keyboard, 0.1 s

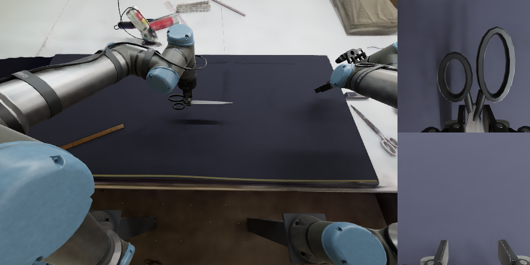R 582 668 542, -23 93 28, 87 6 50, 59. L -49 631 445, 0 100 0, 2 0 100, 22. Camera 762, -1 91 42, 100 1 0

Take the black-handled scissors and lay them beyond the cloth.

R> a37 r5 w5 i1 q3 j1 x1 L> x22
